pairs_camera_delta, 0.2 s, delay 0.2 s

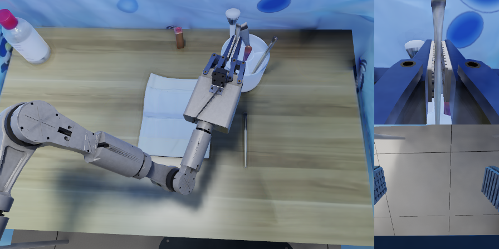R 547 80 618, 3 34 94, 9 -94 33, 81. L 107 -178 672, 35 -90 25, 93 30 -23, 6. Camera 768, -5 -33 -94

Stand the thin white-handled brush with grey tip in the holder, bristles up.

R: position x=+0 y=+0 z=+0 | L: position x=+2 y=+6 z=+20 rotation rx=-2.1 ry=+0.2 rz=+0.1 grip=-6
